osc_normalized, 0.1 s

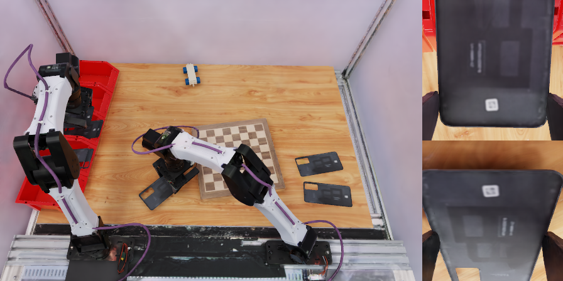R 220 112 25, 1 -1 -100, -73 -69 0, 76. L 401 398 156, 15 34 -93, 99 -5 15, 76. Camera -157 -26 992, 49 0 -87, 2 -100 1

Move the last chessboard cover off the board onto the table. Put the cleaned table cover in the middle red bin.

[-0.001, 0.002, 0.001, 0.000, 0.000, 0.000, -0.36, 0.000, 0.000, 0.000, 0.000, 0.000, 0.000, -0.37]
